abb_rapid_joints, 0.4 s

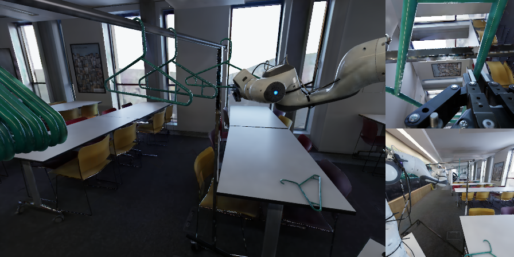R joints -5 -2 8 -105 -112 154 28, 738 8 647, 93 -36 -3, -1 6 -100, 9. Camera 48 703 732, 80 -53 -30, -55 -83 -1
MoveAbsJ [-4.9,-2.5,8.1,-104.9,-112.1,153.9,28.5], vmax, fine, tool0;
g_MoveTo 8.9;

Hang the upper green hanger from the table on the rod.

MoveAbsJ [-4.7,-2.6,8.2,-103.1,-114.5,154.0,29.0], vmax, fine, tool0;
g_MoveTo 0.0;
